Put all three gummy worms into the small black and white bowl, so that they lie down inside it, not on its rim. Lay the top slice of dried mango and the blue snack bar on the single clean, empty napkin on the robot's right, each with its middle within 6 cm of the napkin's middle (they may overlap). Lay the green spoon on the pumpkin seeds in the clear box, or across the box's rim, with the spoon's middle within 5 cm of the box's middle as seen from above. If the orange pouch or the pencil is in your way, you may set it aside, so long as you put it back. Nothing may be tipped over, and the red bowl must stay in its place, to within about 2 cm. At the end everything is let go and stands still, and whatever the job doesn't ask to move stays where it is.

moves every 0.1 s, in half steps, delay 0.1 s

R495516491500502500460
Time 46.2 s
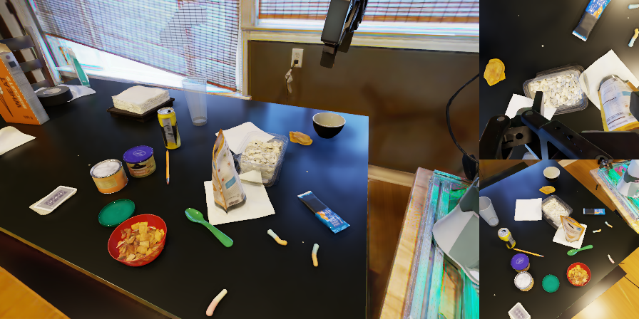C536 R543532371495599513444508417087e648455300

R489530485498504499460
R475566466496508500460
R460594450496512500470
R449624434494516500479
R443642426492518499489
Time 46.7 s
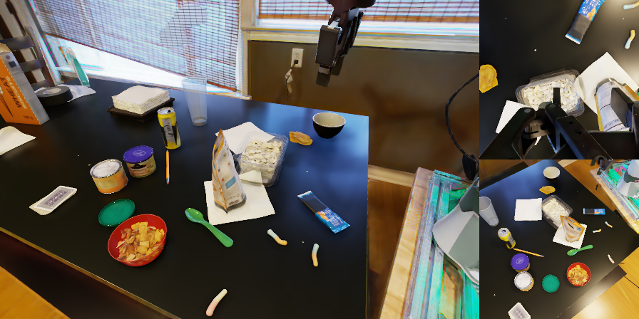C536 R539543365496599511441507419046e643453302

R440652422490520498500
R440656422490520498500
R440658422490522498500
R440658424490522498500
R442662425490520498500
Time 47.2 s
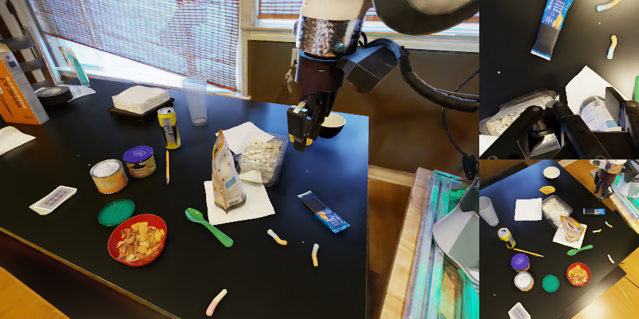C536 R529571351498600507432504426044e626448311

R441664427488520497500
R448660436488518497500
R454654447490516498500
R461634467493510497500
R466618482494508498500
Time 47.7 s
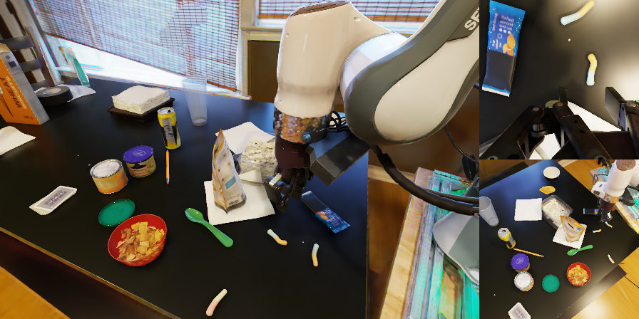C536 R522599339499600502426501433044e599447325

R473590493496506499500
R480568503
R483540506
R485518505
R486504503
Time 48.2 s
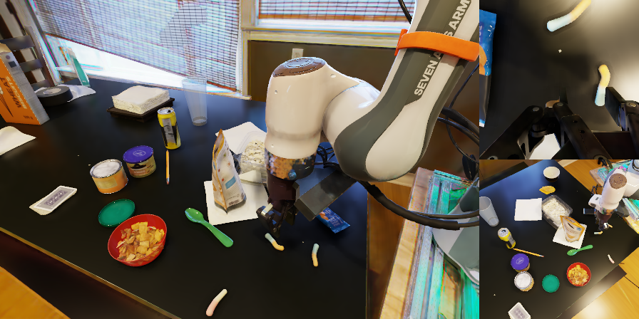C536 R521612338501600500424501435044e584453335

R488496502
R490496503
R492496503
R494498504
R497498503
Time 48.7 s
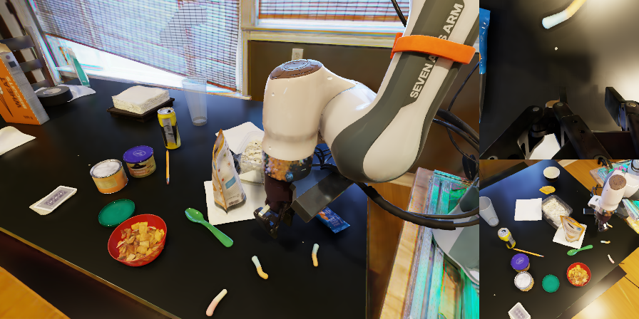C536 R519612338500600500424501435044e583453335

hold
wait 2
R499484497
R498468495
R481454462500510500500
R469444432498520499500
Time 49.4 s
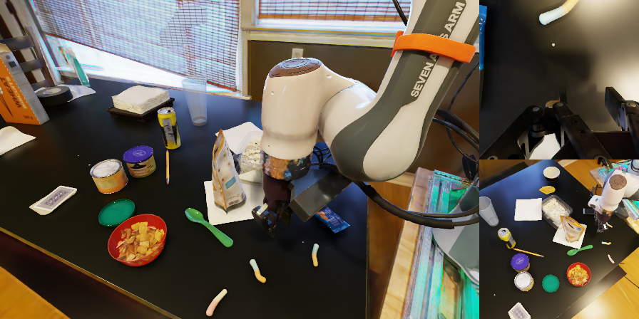C536 R517610337499600501423500436044e583453334

R458456406499528497500
R454472389500532496500
R463504403500528496500
R472530424498524495500
R486546460498516495500
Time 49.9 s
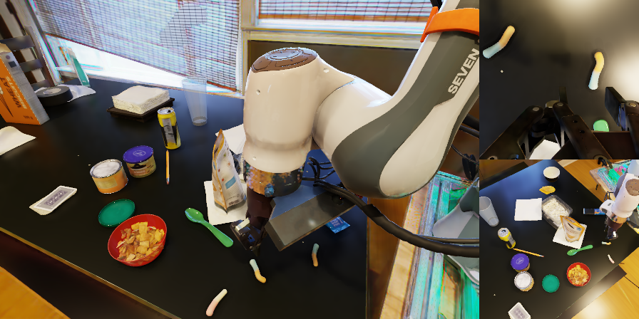C536 R509605319497600501414498449044e583452329

R494554487499510493500
R496542500498504495500
R495528502
R494514498
R495506496
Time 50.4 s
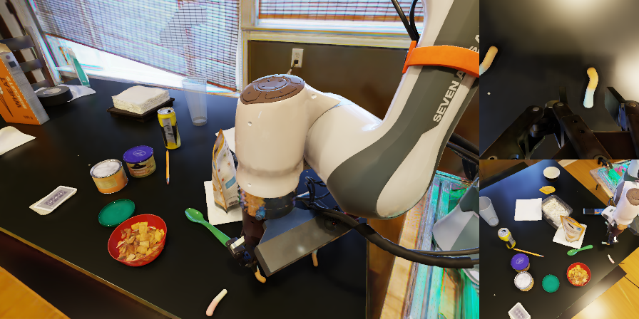C536 R508612317500600501412501453044e577455330

R497502497
hold
hold
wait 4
R496502499500508500500
R492506499500518500500
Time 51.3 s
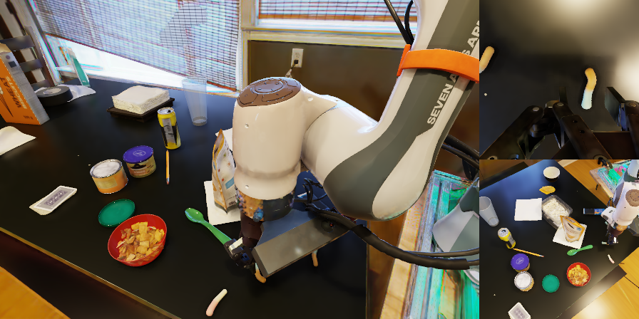C536 R508612317500600500412501453044e575456330

R488510497500518500500
R486514499500514500500
R485516500500512500500
R488514502500508500500
R490516503
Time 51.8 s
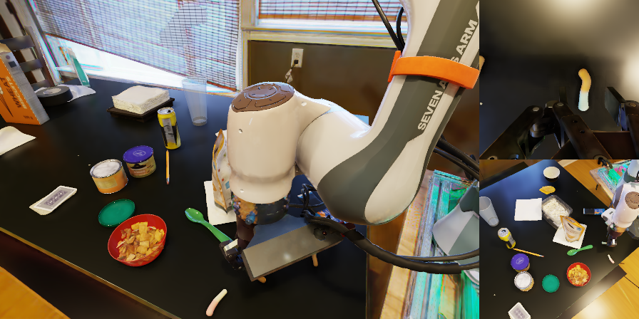C536 R506614316501600500408501461044e573457330

R495518502
R497514503
R499514504
R497512503
R497512503
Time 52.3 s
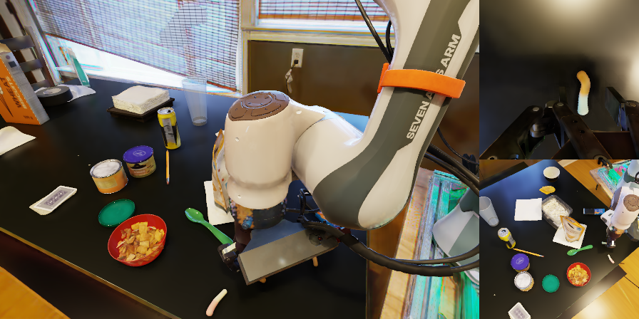C536 R506616316501600500408501462044e571459331

R497514503
R499514504501500503493
R499514504501500503493
R499514504502500501495
R499514502
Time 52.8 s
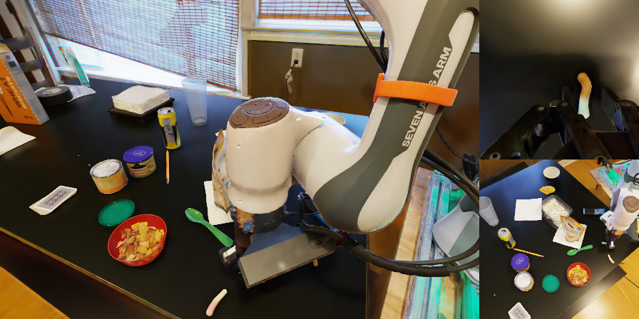C536 R506619316501600500408501462036e569460331

R497514501
R497514501
R500500500
hold
hold
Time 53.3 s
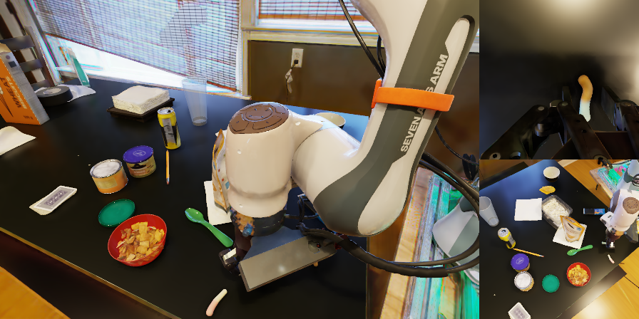C536 R506620316501600501408501462036e568461330

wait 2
R501496503
R501492503
R501494503500500500463
R501496503500500500463
R501496503500500500466
R506498502501500498476
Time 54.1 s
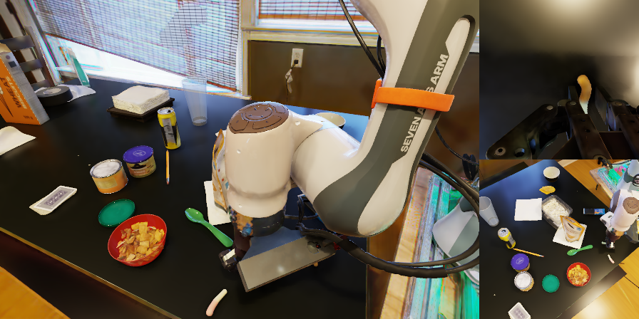C536 R505619316500600500408500462019e568461330

R506498502501500498486
R506500502501500498488
R506480502501500498488
R506462502501500498488
R507434503
R507408503
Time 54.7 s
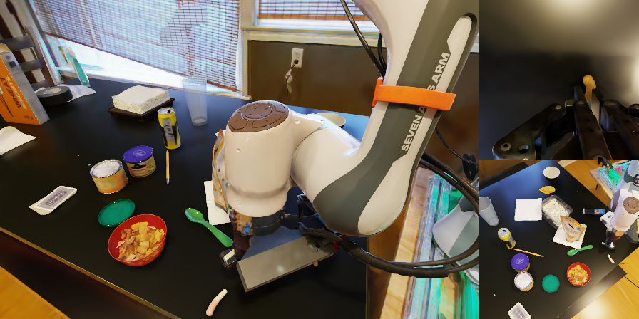C536 R505617316500600501407500462011e570460330

R510418506
R514440508
R521468506
R524486505
R522492504
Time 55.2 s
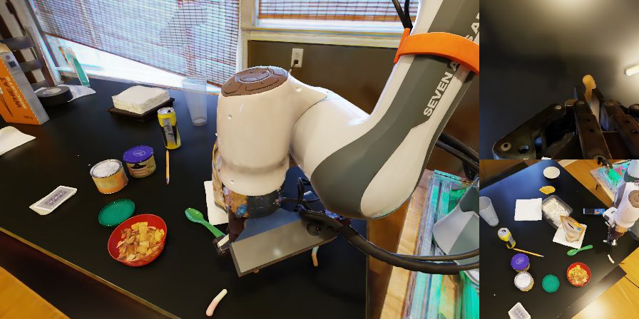C536 R503608316500600502407500462011e577455329

R520492504
R514490503
R509490504
R504492501
R502496501
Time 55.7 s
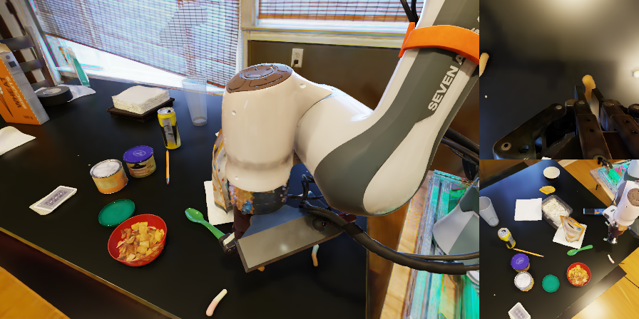C536 R506607316501600501408501462010e578454329

R501498498
hold
hold
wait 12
R499484502
R499464504
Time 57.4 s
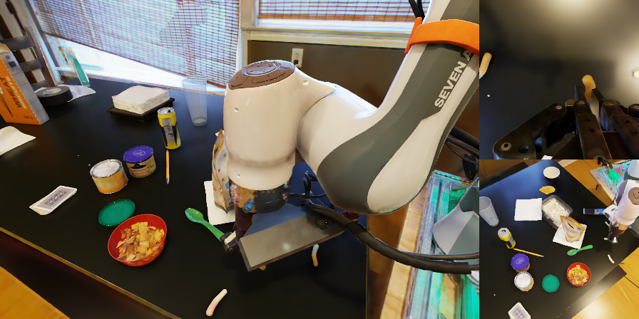C536 R506607316501600501407501462010e581453328

R511426526
R522392548
R547384592501500503490
R573390626
R596420652506502502490
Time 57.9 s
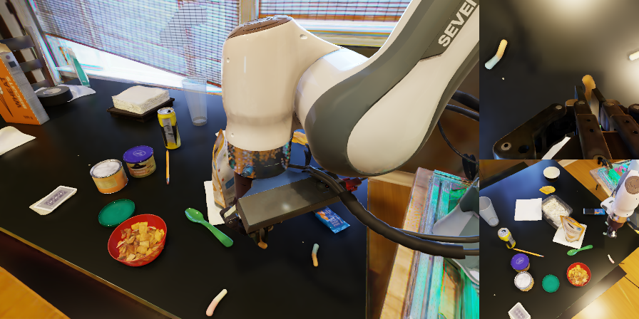C536 R509593325502600498407501463010e592449325

R606446665506502502490
R608470666506504502490
R608484661
R605492658
R601494658501502503490
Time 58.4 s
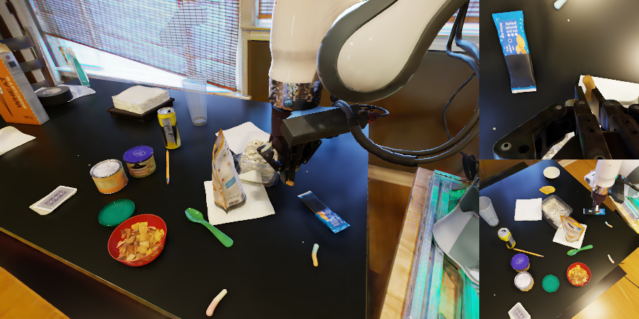C536 R527587357502600499406501466010e608445323

R598494660
R595494663504502501490
R594494664
R593494666506500500490
R590496669505500498490
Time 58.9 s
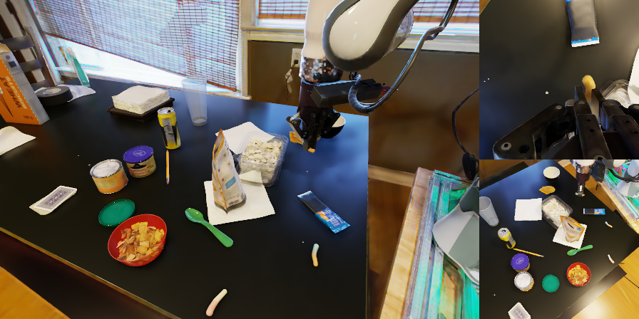C536 R546586386499600498405499469010e611445328

R586498672
R585504676504500495490
R586506679
R588514679502500494490
R590520680500500494490
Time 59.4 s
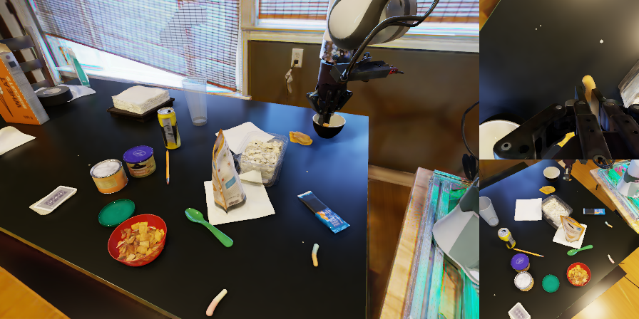C536 R563585416498600500404498472010e609447337

R587540677500500494490
R582558673
R564590646500500496490
R551616626
R529626589
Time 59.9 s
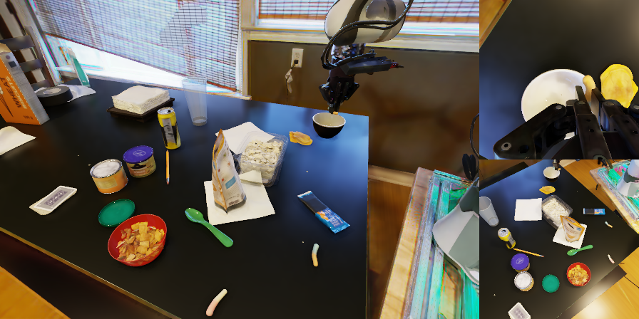C536 R579594443498600500404498473010e602453355

R512626561
R499602540
R493576529
R494544526
R497520525
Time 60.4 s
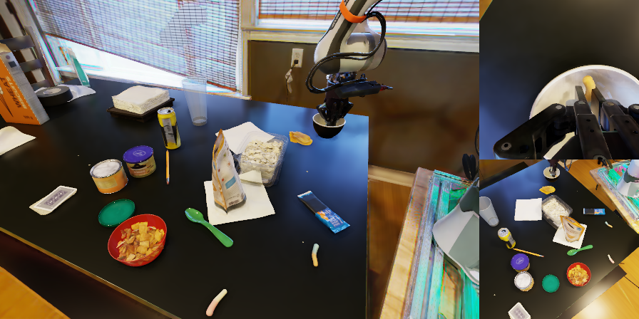C536 R580612447500600498404500473010e595462369

R499506523
R502500522
R501500520504500500514
R500502515503500499514
R501504509503500499514
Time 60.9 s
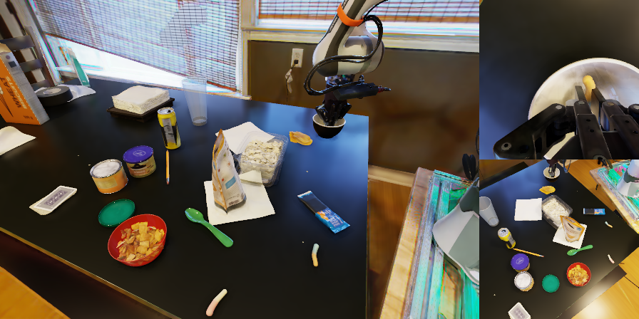C536 R580612450500600500404500473018e594463370

R500506504500500500506
R501506503
hold
hold
hold
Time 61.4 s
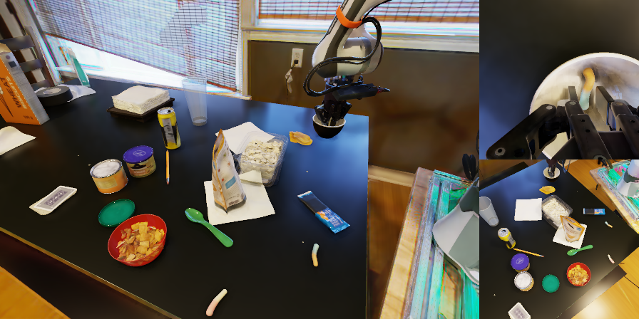C536 R580613450500600500404500473024e594464371

hold
R499498497
R499498497
R499498497
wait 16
R501478498
R501458498
R497418481501502498510
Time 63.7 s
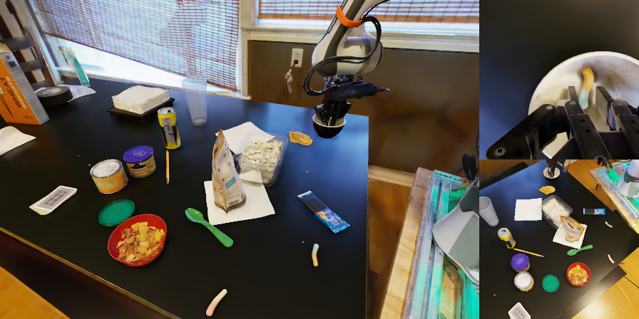C536 R580612450500600500404500473024e595463370

R493386465503504499510
R479386412503510497507
R466400359501518496500
R455434316501522496500
R452462296501524498500
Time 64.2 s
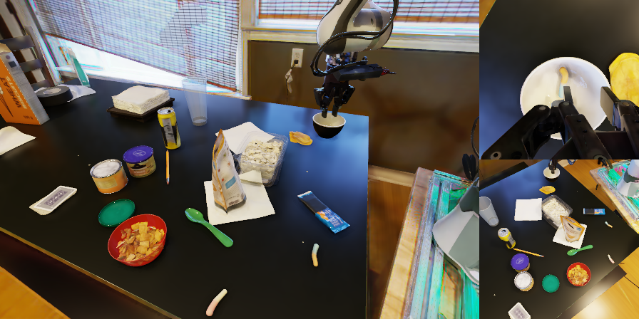C536 R573594438500600499402499479034e601453354

R454482290503524499500
R454492297504526500500
R454494303506526500500
R451496308508526501500
R450494312508526501500
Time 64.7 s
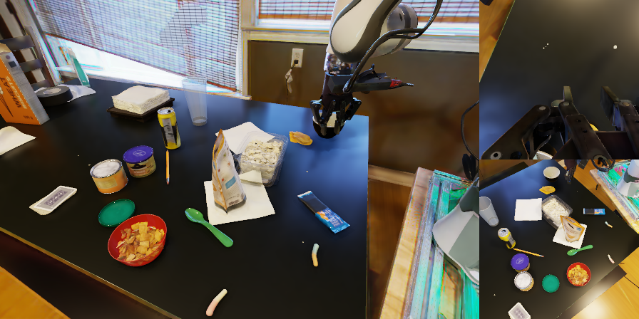C536 R562592401501600496400501494034e610446334

R451494315510526502500
R450494318508526501500
R448496318508528501500
R446498317506528502500
R445500319504528501500
